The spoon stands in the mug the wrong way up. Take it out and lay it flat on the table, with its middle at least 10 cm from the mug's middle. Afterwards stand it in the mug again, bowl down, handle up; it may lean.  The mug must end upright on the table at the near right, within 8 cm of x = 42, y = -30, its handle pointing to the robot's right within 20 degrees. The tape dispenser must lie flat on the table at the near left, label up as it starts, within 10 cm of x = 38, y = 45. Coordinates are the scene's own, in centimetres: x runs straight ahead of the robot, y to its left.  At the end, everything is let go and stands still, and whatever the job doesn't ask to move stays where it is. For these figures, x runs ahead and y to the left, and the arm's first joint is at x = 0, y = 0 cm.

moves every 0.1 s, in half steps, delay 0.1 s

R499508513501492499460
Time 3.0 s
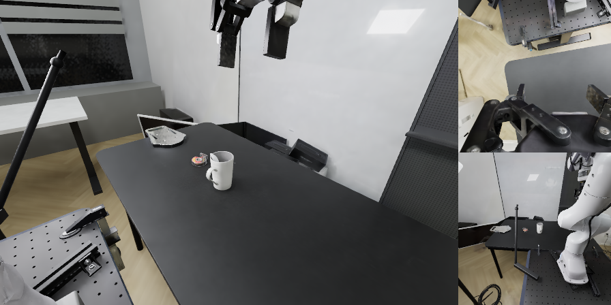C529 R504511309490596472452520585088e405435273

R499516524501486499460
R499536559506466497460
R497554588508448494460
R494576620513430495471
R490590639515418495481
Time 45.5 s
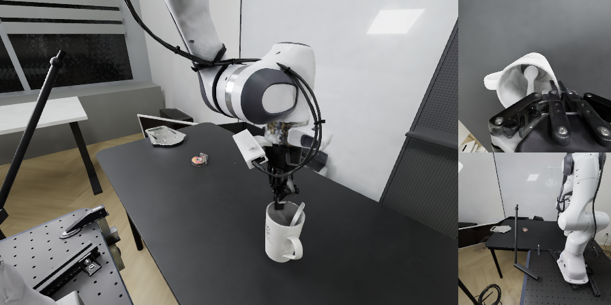C529 R532595345501600492481508598006e456448312

R533488333503444500495
R534488335503444500495
R531494353504448498495
R527502369504454498495
R515514410504464498495
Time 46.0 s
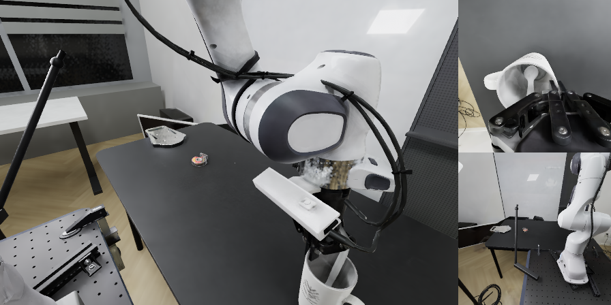C529 R540596316502600493453507588006e461447302

R508526442504474498495
R501530476504484498495
R496530496504490498495
R496524504504494498495
R497520506
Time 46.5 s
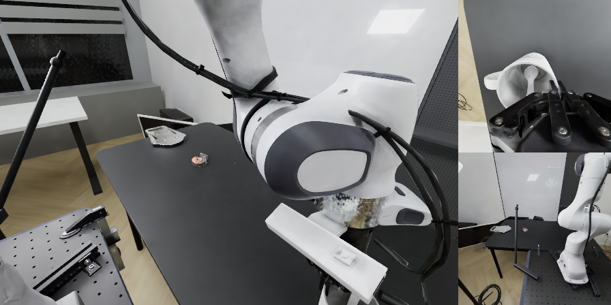C529 R543601302503600493440507579006e465449297

R500516503
R501514499
R503508497
R506504497
R504500498
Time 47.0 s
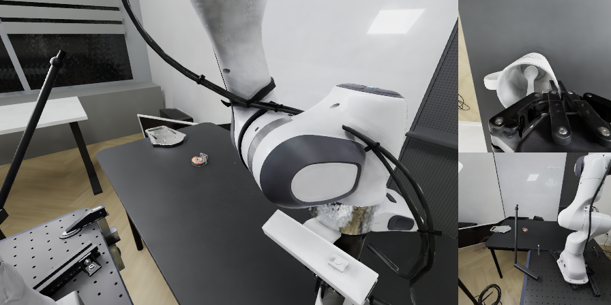C529 R542604303503600494439507579006e467451298

hold
R503500497504500498535
R501500499504500498535
R500500497501500499531
R496502499500500500521
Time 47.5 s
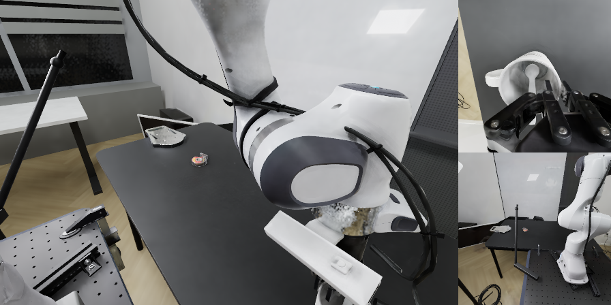C529 R543604303504600495439506579024e467451297

R494502500500500500512
R493502499
R493502499
R493504499
R494502500
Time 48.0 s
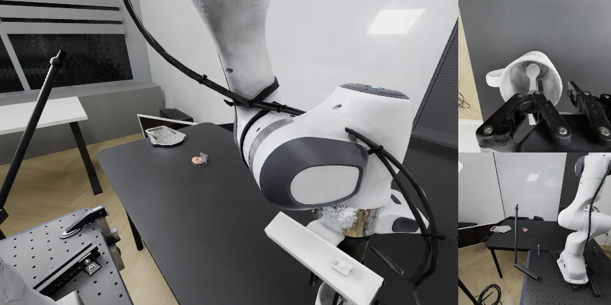C529 R543604303504600495439506579040e468451297

R496502502
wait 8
R501488499
R501478499
R499452501
R496426504
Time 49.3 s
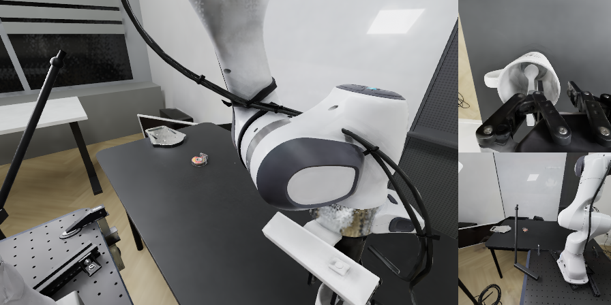C529 R543604303504600495439507579040e467450297

R480412530500496503500
R462408552499494504500
R439426591499490504500
R422446619499486504500
R408470639499484504500
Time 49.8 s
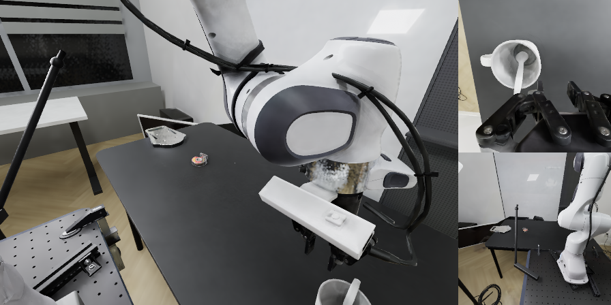C529 R541592314505600497435506576040e458445297

R404484649497482506500
R406496650496482504540
R412504650496482504540
R417514647494484503540
R421524645494484503534
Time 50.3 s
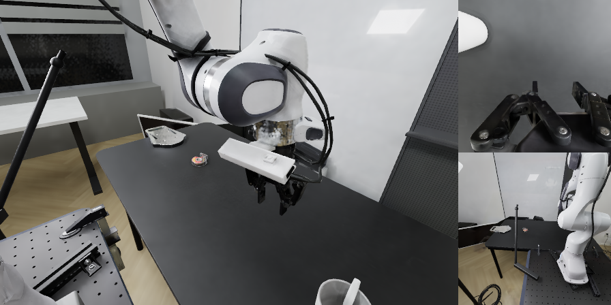C529 R523590345504600499426503567059e451443304

R428536647494484503525
R434542652496482502515
R440548658496482502505
R443550660496482502500
R443552663496482502500
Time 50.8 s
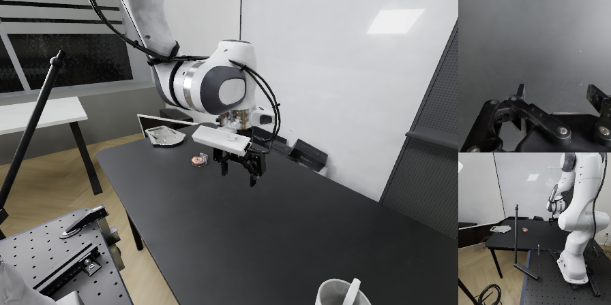C529 R507594372503600500418502557089e450446313

R445552665494482500500
R445552665494484500500
R445552665494484500500
R443552666493484502500
R443554666493482502500
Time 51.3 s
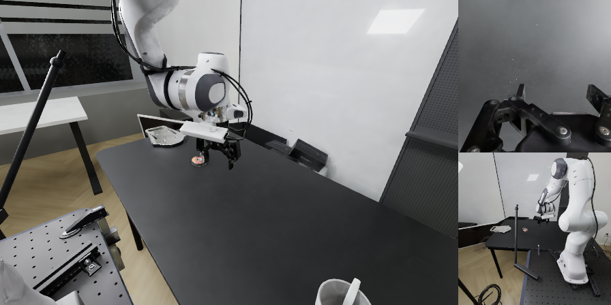C529 R491603406502600502411500545088e450457330

R446554669493482499500
R448556670493482499500
R448558670493484499500
R448560673493484499500
R454556660494486497500
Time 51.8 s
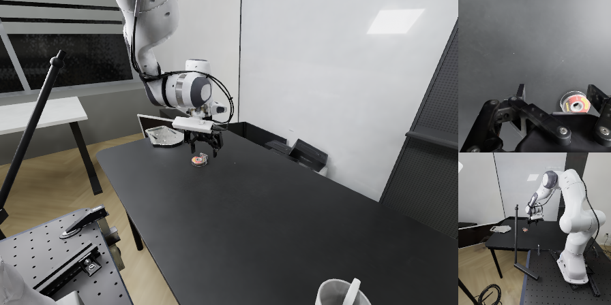C529 R475609437499600502405499532088e448472345

R462554648494488497500
R481546614494492497500
R497540585496494496500
R513530551496498496500
R521520525496500496500
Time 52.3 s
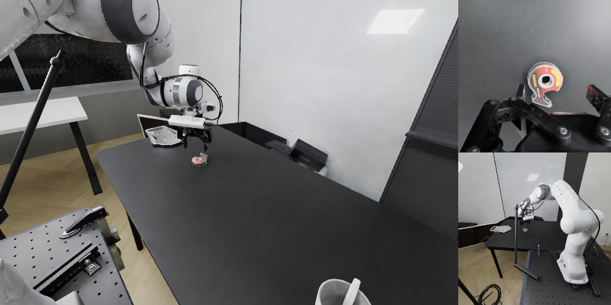C529 R464616459498600502403498524088e445491356

R523512511496500496500
R521508501493500496500
R520506497493500496500
R517506494493500496500
R514506497
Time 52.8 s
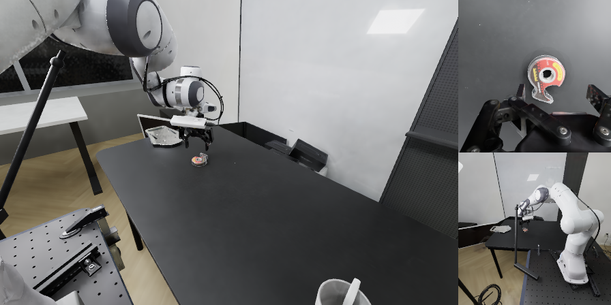C529 R466617462499600501403499523088e445496357

R508506497
R504504498
hold
hold
hold
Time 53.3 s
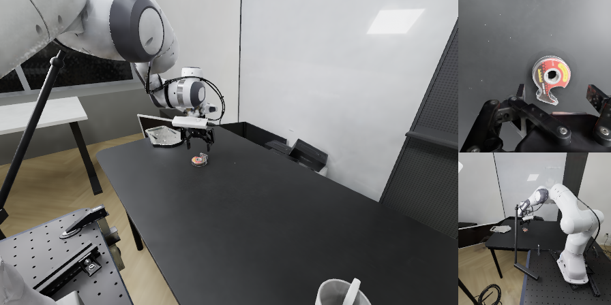C529 R467618462500600499403500523088e445498358

hold
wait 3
R500508497
R499516499
R499536499
R497552500
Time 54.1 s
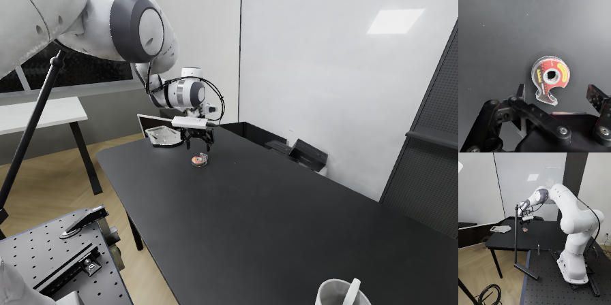C529 R467619461500600499403500524088e445498358

R499562504
R499566510
R500552514
R501540517507500498500
R499524518507500498500
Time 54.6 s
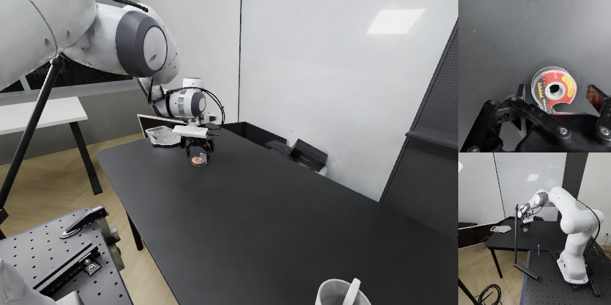C529 R467628459499600497403500524088e446504359

R499516516506500497500
R499512516506498497500
R499512513506498497500
R499510513506498497500
R499510513
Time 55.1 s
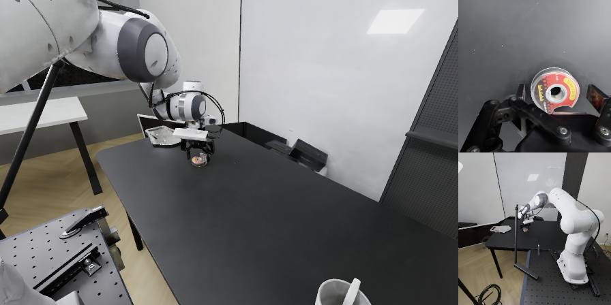C529 R467631460499600497403500524088e446506359

R499508513
R499506513
R499506510
R500504506
R503502503
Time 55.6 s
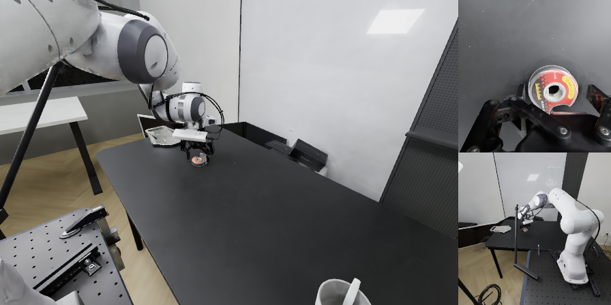C529 R466631461499600500403500524088e445507359

R506500500
R506500500
hold
hold
hold
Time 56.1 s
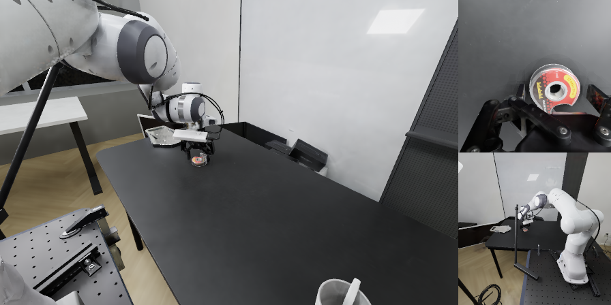C529 R467632461500600500403500524088e445507359

R499500499499500501460
R499500499499500501460
R499500499499500501460
R499500499499500501460
R497500497499500501460
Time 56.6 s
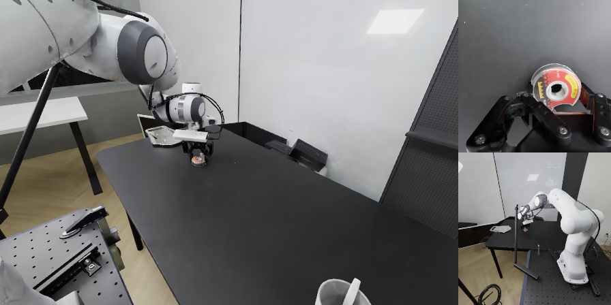C529 R467632462501600500403501524066e445507359

R497500497499500501460
R497500497499500501460
R497500497
R497500497
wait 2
R497490497
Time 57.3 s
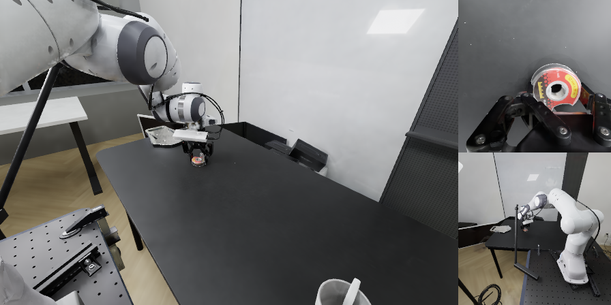C529 R467632461501600500403501524066e445507359

R497480497
R497460497
R496442499
R497434497
R496434493
R494452489
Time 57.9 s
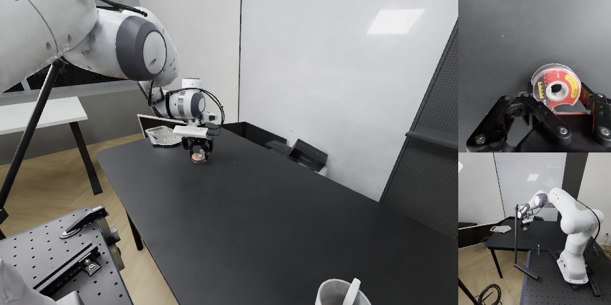C529 R467627463501600500403501523066e445505359

R492468485
R492482482
R492486482
R494486483
R494486486
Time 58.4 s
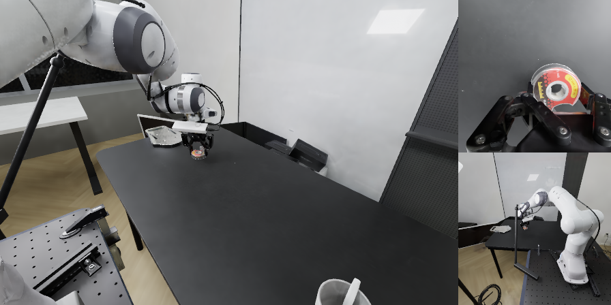C529 R467623463501600500403501523066e445503359

R495492487
R495498490
R497504494
R500506500
R502506504
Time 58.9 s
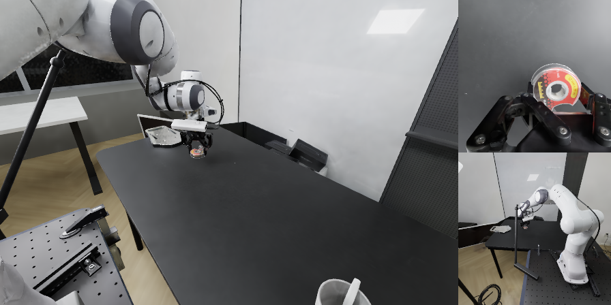C529 R466621460500600499403500524065e445499358

R502504507
R502502507
R502502507
R500502506
R502502504
R502502504
R502502504
R502502504
R502502504
R502502504
R502504504
R500504503
R500504503
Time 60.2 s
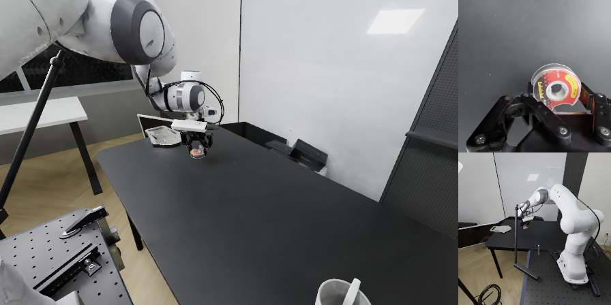C529 R466621461500600500403500524065e445499358

hold
hold
hold
hold
hold
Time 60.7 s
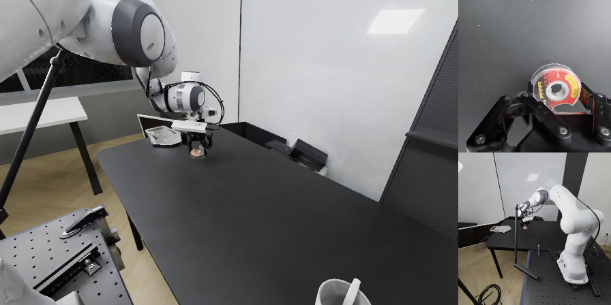C529 R466622461500600500403500524065e445499358

hold
R488500486500496500490
R479500475500492500490
R452500446499482499490
R429498420499472499490
R403490387500460497490
R387482361498452496490
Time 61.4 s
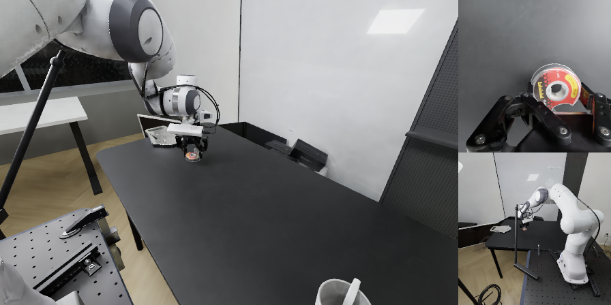C529 R459625458498600500401498517065e444496357

R377476341498448496490
R374474330498446496490
R387478337498448496490
R400484346501452496490
R429494376501462496490
